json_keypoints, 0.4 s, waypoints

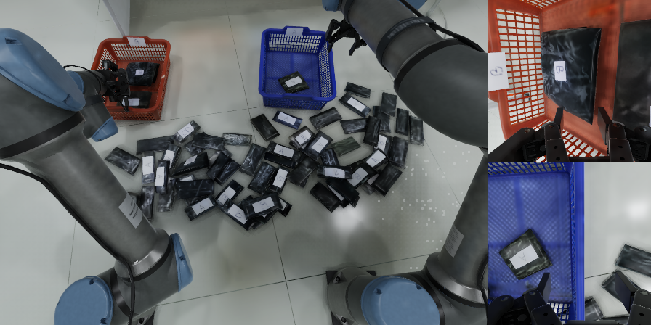R 759 -333 154, 1 9 -100, -9 -99 -9, 72. L 719 455 56, 72 0 -70, -70 0 -72, 41. Camera 73 -1 753, 41 0 -91, 0 -100 0
{"right": {"points": [758.3, -343.0, 273.9, 763.2, -286.9, 158.4, 755.3, -378.1, 150.4]}, "left": {"points": [633.0, 455.2, 139.9, 698.1, 455.4, 34.7, 740.3, 455.3, 78.2]}}

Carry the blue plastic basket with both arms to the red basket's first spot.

{"right": {"points": [758.5, -343.1, 274.2, 763.4, -287.2, 158.7, 755.5, -377.8, 150.6]}, "left": {"points": [633.3, 451.6, 199.5, 698.2, 451.6, 94.2, 740.2, 451.9, 137.3]}}
